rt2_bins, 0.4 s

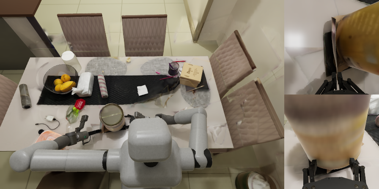R 325 158 38, 11 97 -24, 99 -11 0, 72. L 256 344 40, 42 -47 -77, 0 -85 52, 4. Camera -87 35 1220, 48 -1 -88, -2 -100 0

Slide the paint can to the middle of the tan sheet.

0 130 132 128 128 128 128 2 128 129 128 129 128 128 255
